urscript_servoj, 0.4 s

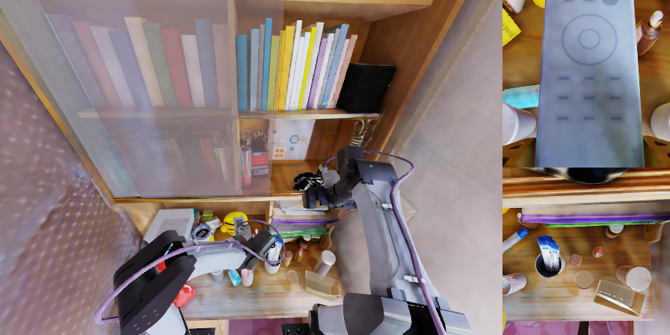R joints -13 78 97 -82 -7 -10, 280 -255 483, 47 2 -88, -1 -100 -2, 93. L joints -52 92 47 -26 -33 -56, 263 16 232, 60 11 -79, 17 -99 -2, 51. Camera -95 13 896, 82 -5 -57, -4 -100 2
servoj([-0.2294, 1.3547, 1.6961, -1.4355, -0.1236, -0.1788]) # right
rq_move(0) # right
servoj([-0.9102, 1.6009, 0.8205, -0.4562, -0.5742, -0.9738]) # left
rq_move(115) # left

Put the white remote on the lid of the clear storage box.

servoj([-0.3542, 1.3644, 0.6640, -0.2952, -0.2516, -0.3101]) # left
rq_move(231) # left
